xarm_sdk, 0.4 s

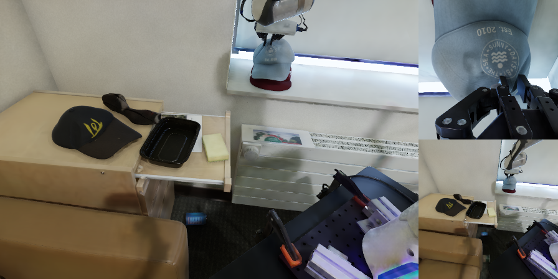R 752 -362 155, 38 -38 -84, 71 70 0, 18. Camera 64 394 418, 63 -45 -63, -54 -84 5
arm.set_servo_cartesian([752.1, -362.4, 155.4, -179.9, 32.6, 134.6])
arm.set_gripper_position(177)

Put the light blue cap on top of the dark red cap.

arm.set_servo_cartesian([755.4, -365.5, 156.8, -179.8, 32.7, 134.7])
arm.set_gripper_position(0)
